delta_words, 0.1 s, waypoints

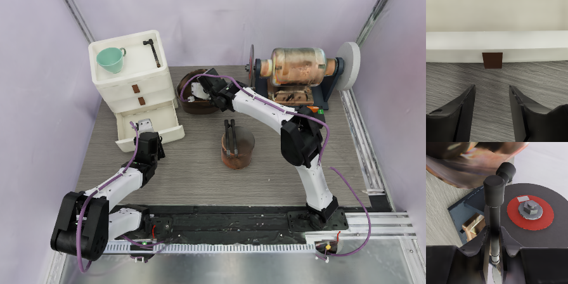R 42 743 654, 5 63 78, 4 -78 62, 11. L -271 857 459, -22 57 79, 97 1 26, 37. Camera 909, -3 87 49, 100 4 0

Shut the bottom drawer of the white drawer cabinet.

R right 2 down 3 cw 1 close 11 L up 1 tipaway 0 open 1
